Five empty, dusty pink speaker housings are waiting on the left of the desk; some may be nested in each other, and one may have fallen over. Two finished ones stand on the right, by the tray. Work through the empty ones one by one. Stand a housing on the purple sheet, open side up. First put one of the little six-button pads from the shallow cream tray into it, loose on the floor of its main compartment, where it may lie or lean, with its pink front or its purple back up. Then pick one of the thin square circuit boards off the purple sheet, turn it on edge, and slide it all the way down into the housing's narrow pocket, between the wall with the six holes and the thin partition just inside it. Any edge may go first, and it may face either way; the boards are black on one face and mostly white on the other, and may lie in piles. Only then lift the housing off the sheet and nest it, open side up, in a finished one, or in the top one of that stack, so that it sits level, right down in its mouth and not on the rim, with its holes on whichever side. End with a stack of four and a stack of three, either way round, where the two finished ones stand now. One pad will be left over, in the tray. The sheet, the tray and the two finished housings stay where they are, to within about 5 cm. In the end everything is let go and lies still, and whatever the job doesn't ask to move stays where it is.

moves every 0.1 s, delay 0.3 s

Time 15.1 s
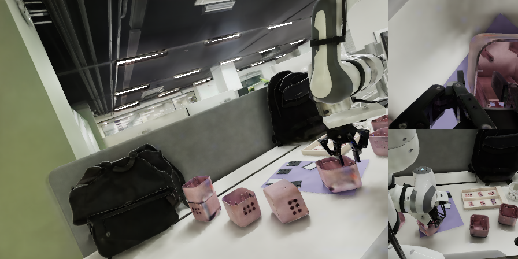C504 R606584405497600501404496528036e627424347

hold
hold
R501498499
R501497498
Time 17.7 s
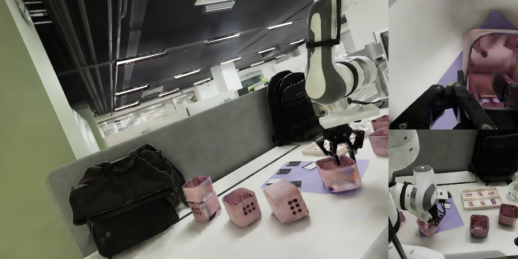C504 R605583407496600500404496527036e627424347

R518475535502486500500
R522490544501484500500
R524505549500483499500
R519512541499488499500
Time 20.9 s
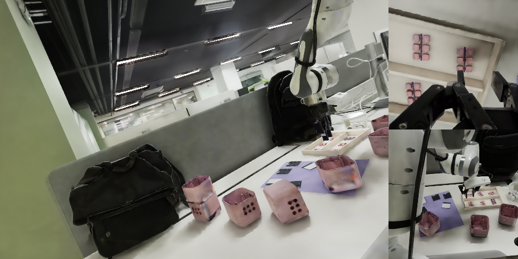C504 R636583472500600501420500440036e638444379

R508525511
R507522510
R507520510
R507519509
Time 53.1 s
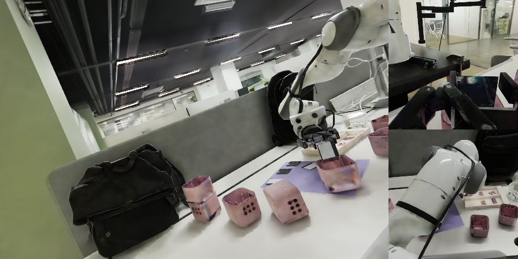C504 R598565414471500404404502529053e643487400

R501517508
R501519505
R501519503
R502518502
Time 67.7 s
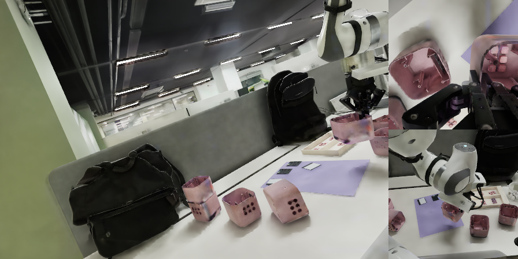C504 R642559421490599510402489517004e634419328

R540491531501493504496
R535493526501494503496
R537492527501494503496
R539493528501494503496
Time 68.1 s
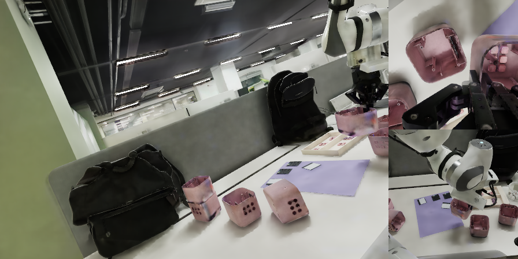C504 R652557427488599511402487513004e637419331

R542491530501493503496
R537493526501494503496
R539493527501494503496
R540493527501494503496
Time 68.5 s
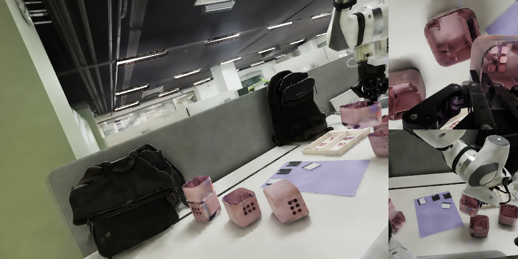C504 R662554433486598513402485509004e640420336

R544492529502493503496
R538493526502494503496
R540493526502494503496
R542493527501494502496
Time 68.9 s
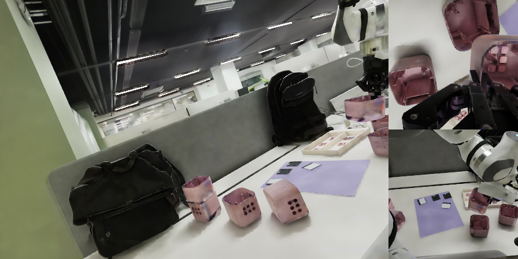C504 R672551439483598514402482505004e644421340

R546492529502493502496
R540493525501494502496
R542495526501494503496
R543497526501494503496
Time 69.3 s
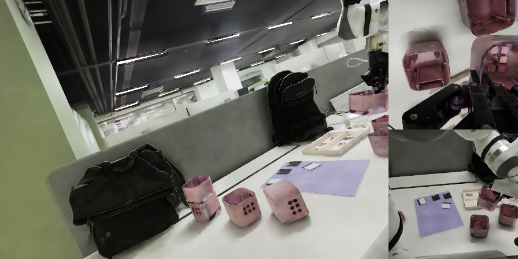C504 R682549445481597516402481501004e648423345

R548497529502493503496
R542499525502494502496
R538510522501494502496
R532519519501495501496
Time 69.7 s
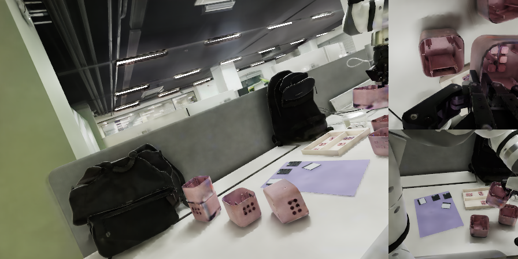C504 R692547451478596517402478497004e652426351

R527523516501495501496
R525523515501495501496
R524519513501496501496
R521513511501496500496
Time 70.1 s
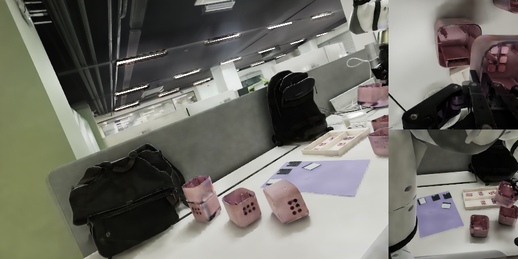C504 R701549456476595518403477494004e657430357

R517510509501497500496
R513509507
R511509506
R510510505
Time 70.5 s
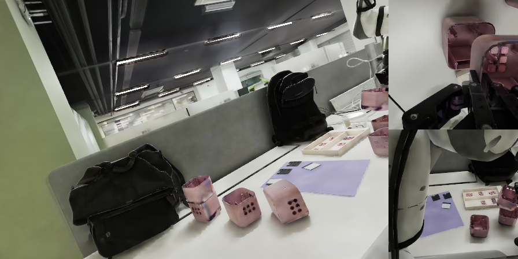C504 R705555458475595518403476492004e661434361

R511510505
R511511505501497499496
R511509506501497499496
R510506506
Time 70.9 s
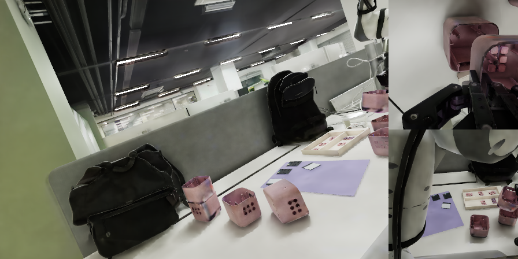C504 R705557459474595518403475492004e662436363

R510503506
R510501506
R510500505
R510501505
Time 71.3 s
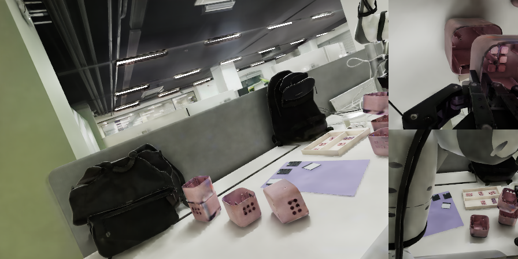C504 R706560459474595517403475492004e662437364

R509501504
R506502503
R503502501
hold
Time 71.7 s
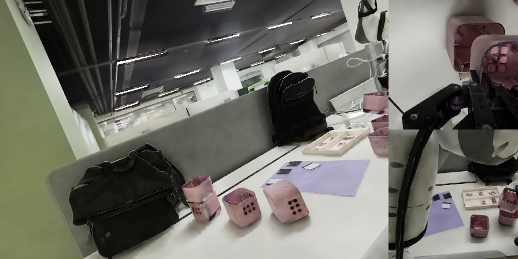C504 R707559460475595518403476490004e663437364

hold
R499498498
R499498498
R499498498
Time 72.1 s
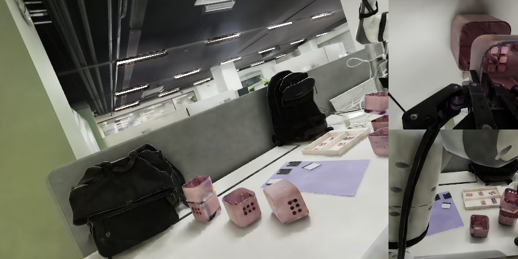C504 R708560461475595518403477489004e664438365

R499498498
R499498498
R499498499
R499498499
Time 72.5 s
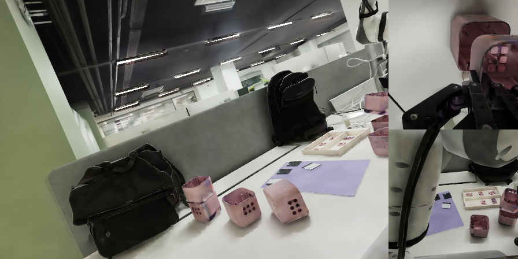C504 R708560461474595518404476489004e664438365

R499498499
R499498499
R499498499
R499498499
R499498499
R499499499
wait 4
R500502500
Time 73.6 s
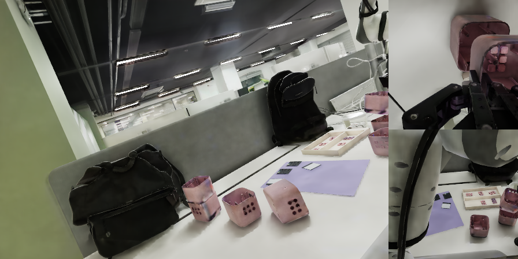C504 R708560461474595518404476489004e664438365

R500504502
R500506504
R501508505
R502512505
R503516504
R505521503
R506525503
R508524501
R511522500
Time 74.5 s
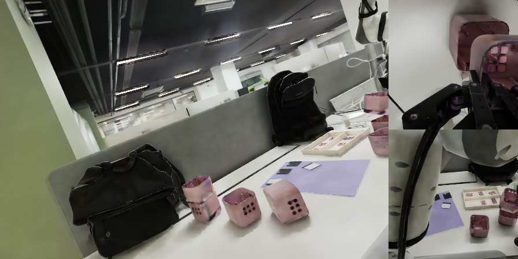C504 R708561461474595517404476489004e664438366

R513517498
R514514496
R514511495
R514511494
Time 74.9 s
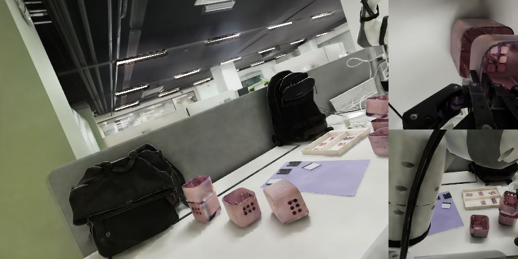C504 R708565460474595517404475489004e665440367

R511511496
R508510498
R505509501
R504509502
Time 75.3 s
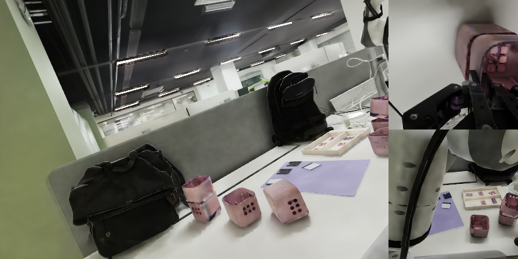C504 R711566458474595517404475489004e665440367

R504509502499500498496
R504509502498500497496
R503509502497500496496
R502507503496499494496
R501505502494499493496
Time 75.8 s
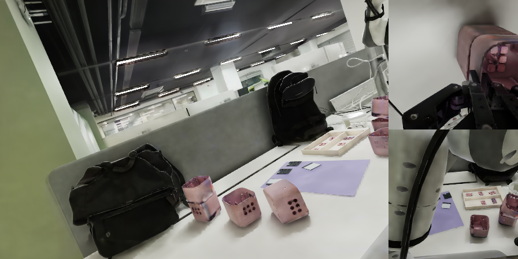C504 R712566457474595517404476490004e666440367

R501504502493500492496
R502503502493501492496
R503503501493501492496
R504502501493501492496
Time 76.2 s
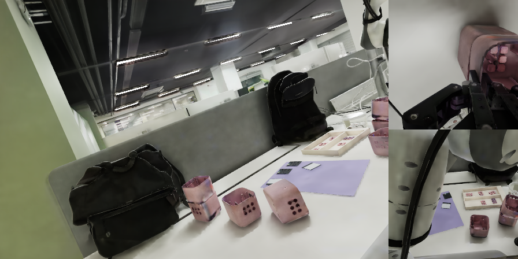C504 R711568458477596515403478489004e665441368

R504502502493501492496
R504502503493501492496
R504502503494501492496
R504502504494501492496
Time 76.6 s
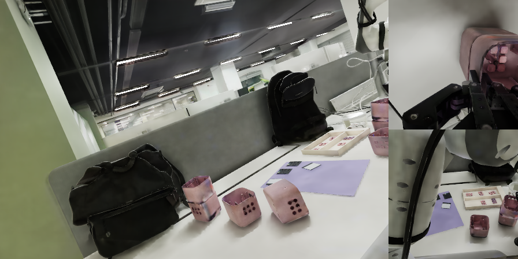C504 R710568458482598510402483490004e663441369

R504502505494501492496
R503502505494501492496
R503502506494501492496
R504502506495501493496
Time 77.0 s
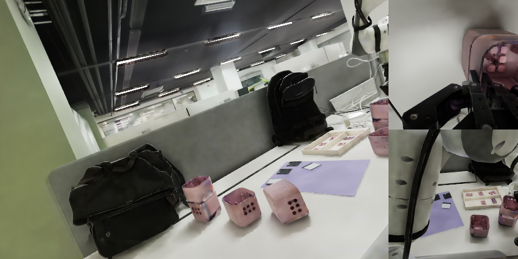C504 R709568458487599506401488490004e660441370

R506503505496501495496
R507503504497501496496
R509503504497501496496
R509502504497501496496
